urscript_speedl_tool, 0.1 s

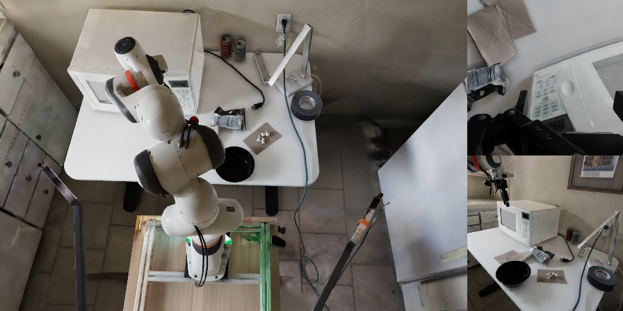R -302 1088 815, 8 98 19, -92 0 39, 88. Camera 1428, 0 89 45, 100 0 0

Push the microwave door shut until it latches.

halt
